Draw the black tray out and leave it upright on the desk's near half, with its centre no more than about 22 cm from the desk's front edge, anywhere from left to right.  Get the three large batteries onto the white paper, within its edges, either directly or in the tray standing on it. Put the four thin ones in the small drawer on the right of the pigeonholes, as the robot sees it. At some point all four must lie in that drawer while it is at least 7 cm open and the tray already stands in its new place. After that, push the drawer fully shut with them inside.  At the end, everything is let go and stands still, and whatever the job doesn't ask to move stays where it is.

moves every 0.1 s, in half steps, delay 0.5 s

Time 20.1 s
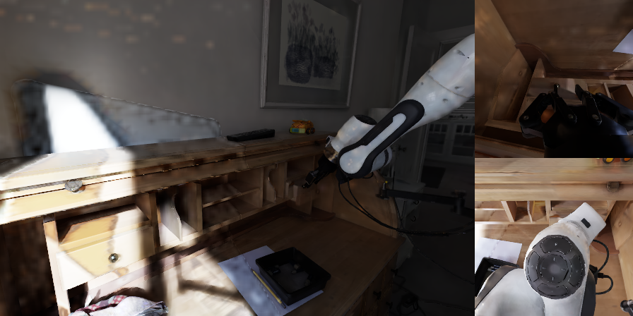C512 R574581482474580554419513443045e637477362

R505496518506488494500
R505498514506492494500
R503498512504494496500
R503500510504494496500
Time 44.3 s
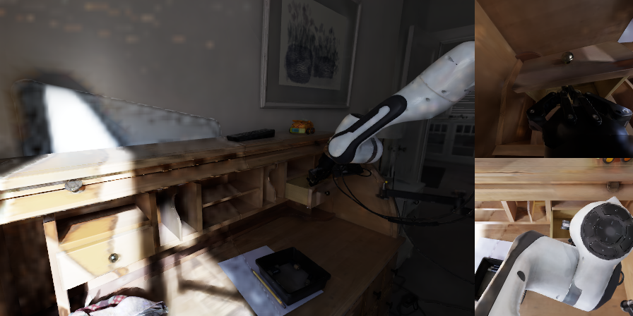C512 R578585492474586544412497453010e639481371

R495508518508498498490
R495508518508498498490
R495508516508498498517
R497510514508498498517
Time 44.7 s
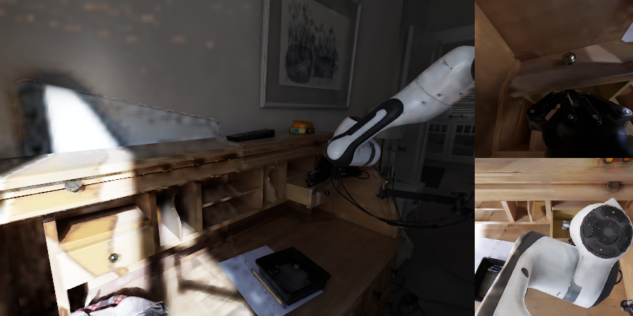C512 R578588493474586544412497453010e639483373

R497508510504500498516
R500504506502502498508
hold
R500496500
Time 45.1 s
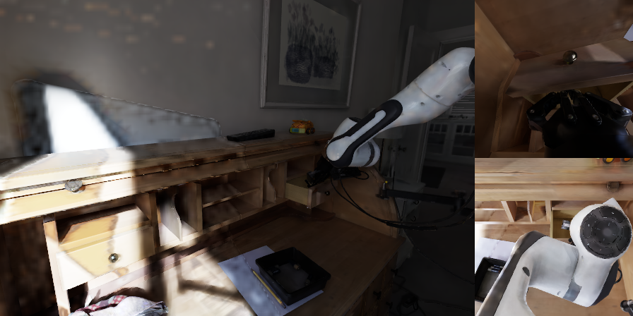C512 R578588494474585545412498452010e638483374

R500496498
hold
hold
R502498496
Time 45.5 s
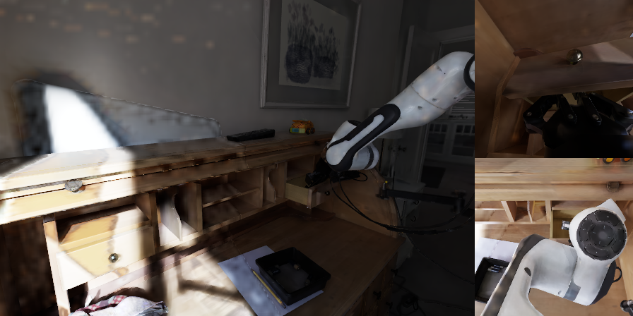C512 R577590495474585547413500451026e638484375

R502498496
R500498496
R500500496
R500498496
